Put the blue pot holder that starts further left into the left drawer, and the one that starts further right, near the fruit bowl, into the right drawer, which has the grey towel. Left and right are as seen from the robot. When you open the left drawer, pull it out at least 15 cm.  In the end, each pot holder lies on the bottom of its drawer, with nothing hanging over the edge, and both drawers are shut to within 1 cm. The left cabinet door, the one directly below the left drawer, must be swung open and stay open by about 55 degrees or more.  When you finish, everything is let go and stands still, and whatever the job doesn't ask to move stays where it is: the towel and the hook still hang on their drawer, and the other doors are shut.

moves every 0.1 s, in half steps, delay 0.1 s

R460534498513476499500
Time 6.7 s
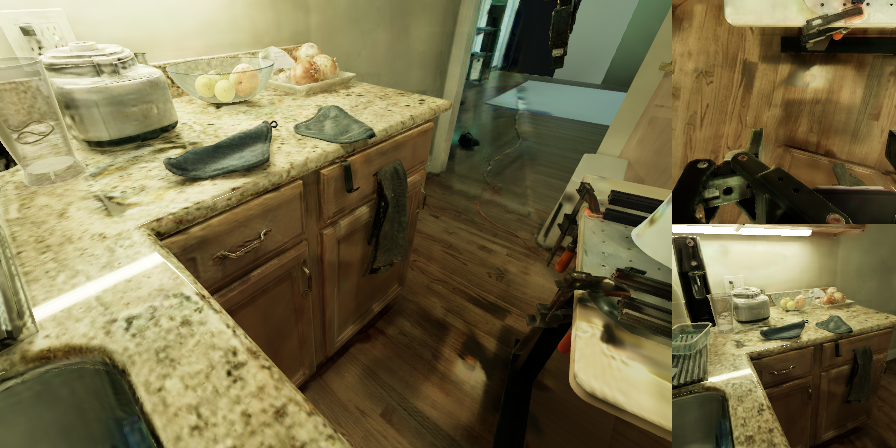C536 R614531425525597498446512416088e668428338

R416568498527452498500
R381600494538430497500
R366616487543422496500
R365620487545420497500
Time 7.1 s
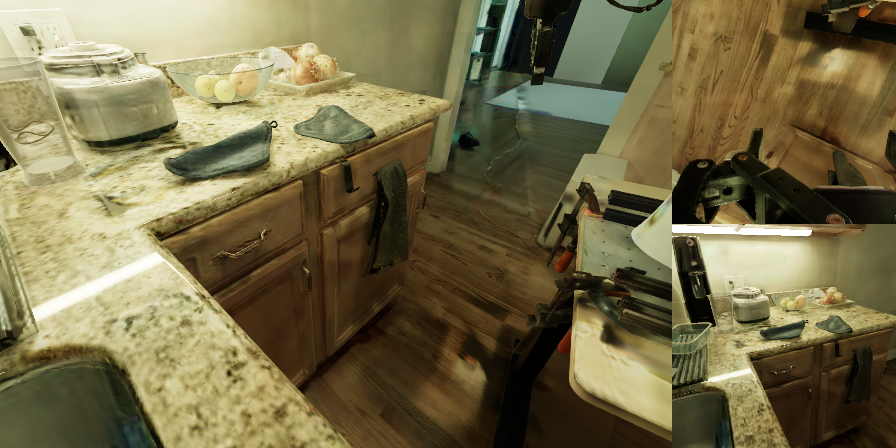C536 R602539426523596516467523409088e665427339

R364620488545420497500
R364620488542422498500
R359622489540422497500
R359624491538422498500
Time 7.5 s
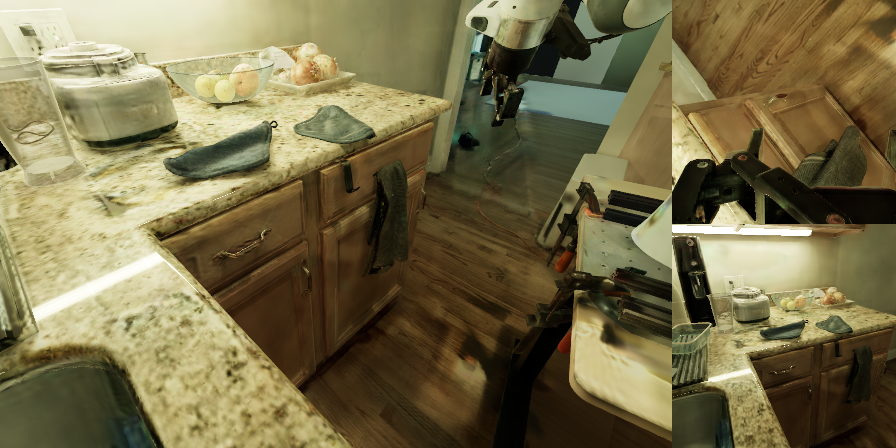C536 R582555424512587548507548412088e652425346

R351626494538422498500e329528634
R334630498539418499500e320548644
R317636497540414502500e311570646
R350610500532436502500e347564616
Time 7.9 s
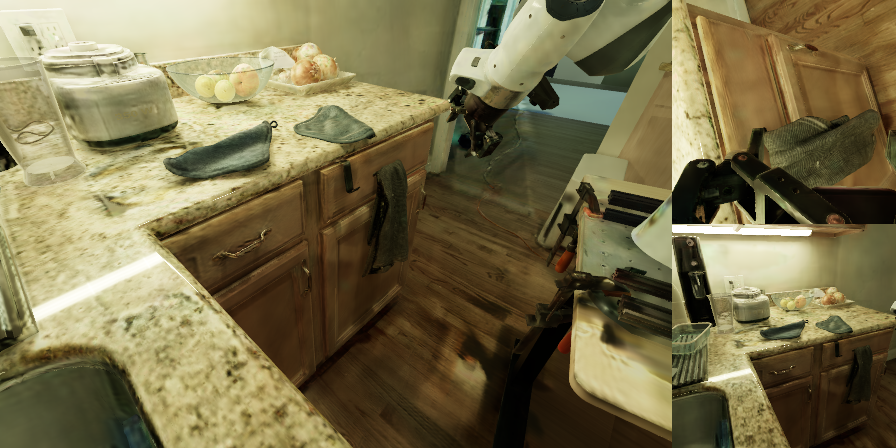C536 R567569423493576565538562432088e634427358

R386582498518460503500e387552583
R425550497509480504500
R456518506505492504500
R473498508505496504500
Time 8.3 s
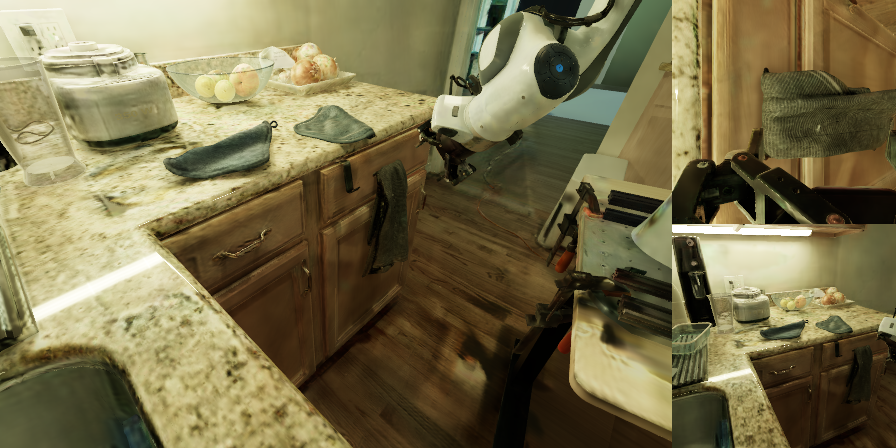C536 R553582421479570568552567447088e618433370

R482490507505498504500
R486490507505500504500
R490492504
R493496501
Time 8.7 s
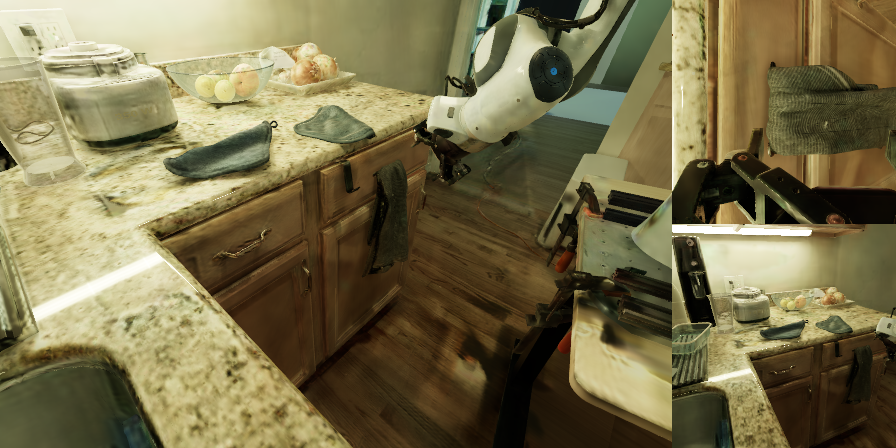C536 R551582422477569569552569449088e617434371

hold
hold
hold
hold
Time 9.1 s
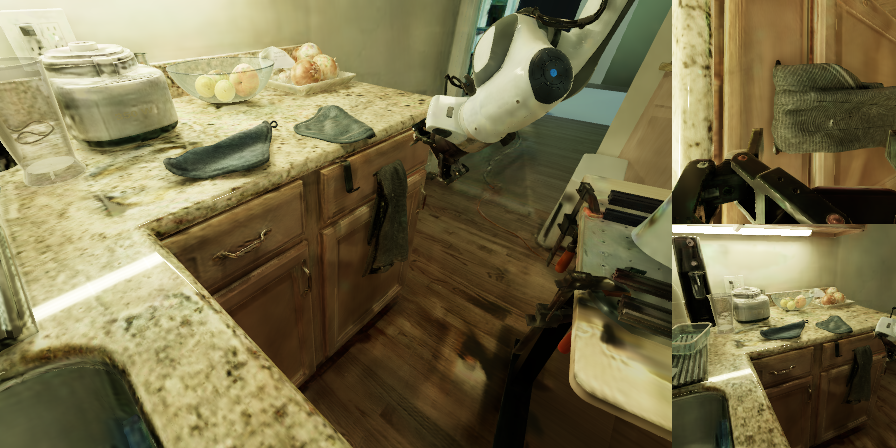C536 R550581423477568570551570449088e616434372

hold
R491522522492498492500
R481544544484498487500
R473564565476498479500
R469580578470498474500
R472584573471498477500
R472582562475498481500
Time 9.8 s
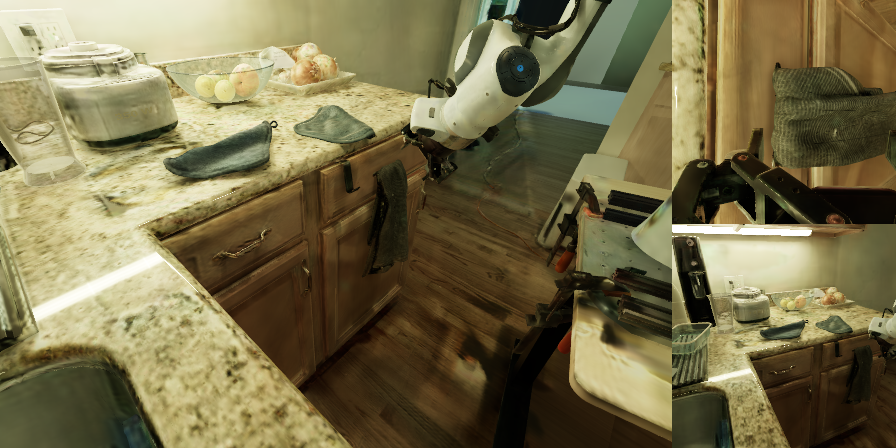C536 R547587431481574565556562445088e613438378

R474576541481498488500
R478570527486498492500
R481562518487498495500
R484558517489498495500
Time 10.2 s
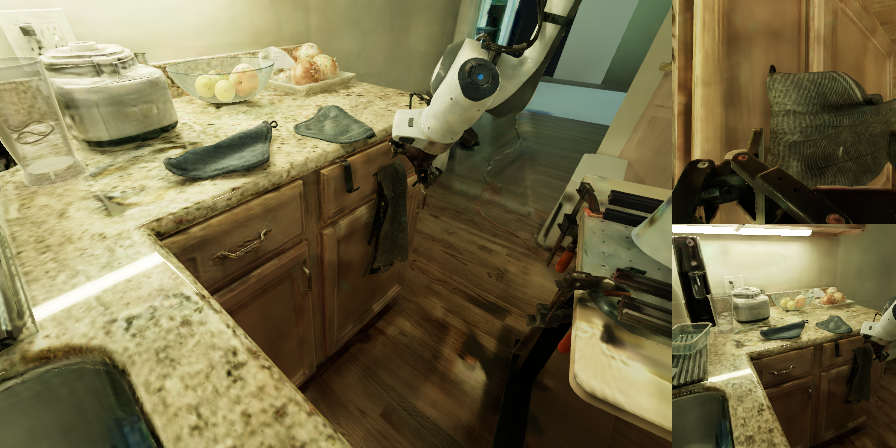C536 R544596437486578561559556442088e607446387

R489552515491498496500
R492550514493496497500
R495538511494496498500
R501530507493498497500
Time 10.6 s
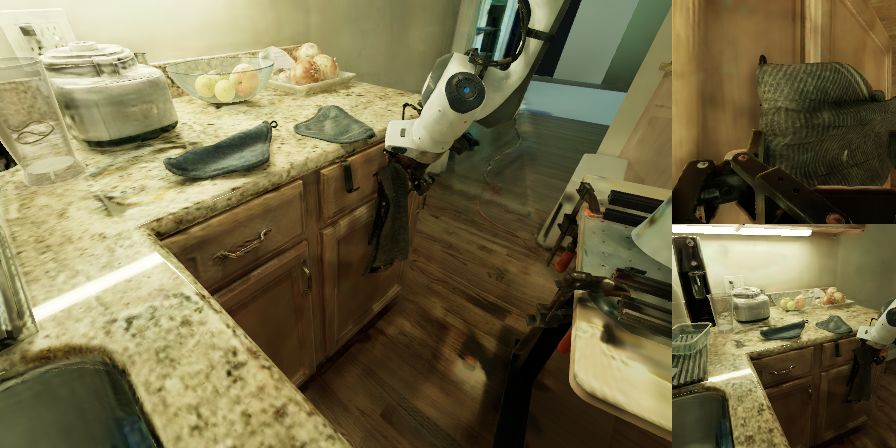C536 R542602439486579560559555441088e604451390

R505524504492498499500
R505524504492498499500
R505524504492498499500
R505524504492500499500
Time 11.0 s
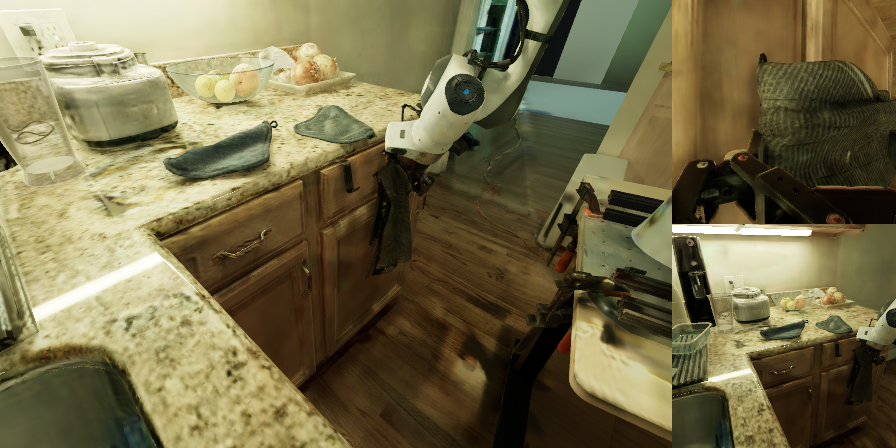C536 R541603439486579560560555442088e603451391

R503524503492500499500
R503524503492500499500
R503524503492500499500
R503524503492500499500
R503524503492500499500
R503524503492500499500
R503524503492500499500
R518524488492500499500
R532524475492500499500
R558524449492500499500
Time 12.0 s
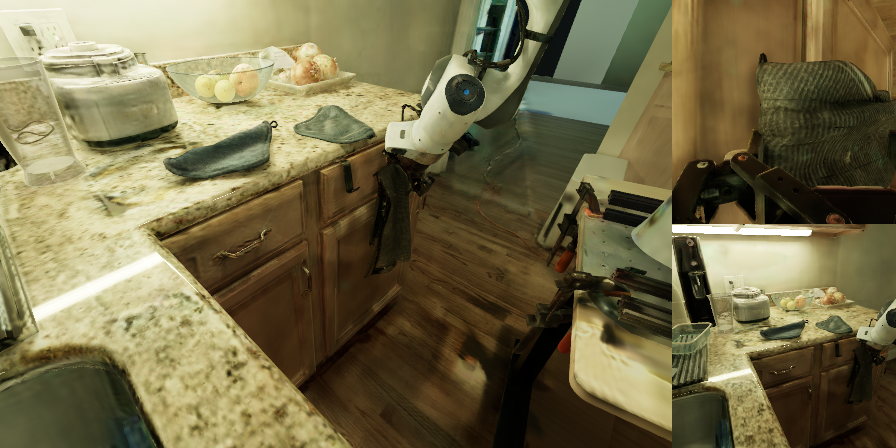C536 R541603439486579560560555442088e603451391

R587522422493500497500
R617522393491502496500
R639520370492502494500
R654520356492502492500
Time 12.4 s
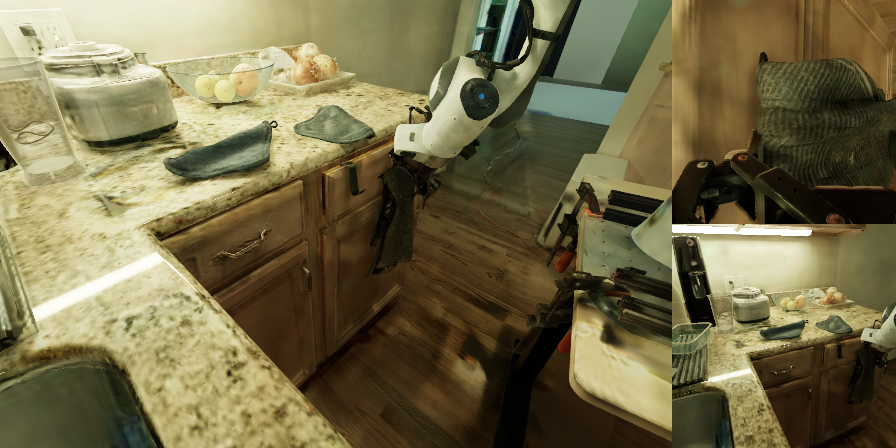C536 R546603435483578560559557443088e604449389

R658520350490502492500
R658520350490502492500
R656520351490502492500
R653520352490502492500
